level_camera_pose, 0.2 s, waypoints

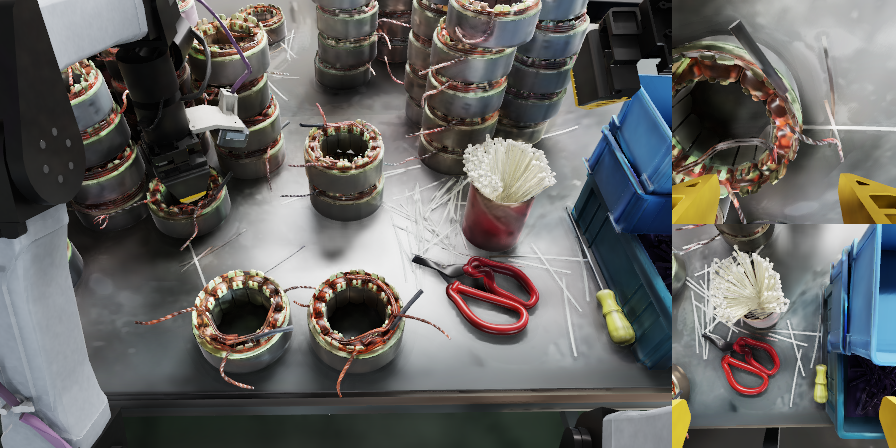R 272 232 361, 0 89 46, 100 0 0, 93. L -222 434 483, -1 100 -2, 49 -1 -87, 57. Camera 539, -2 74 67, 100 2 0
R568558340500589546600500500093 L445609371499600498549499413057

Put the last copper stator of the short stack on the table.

L445610371499600498549499413058
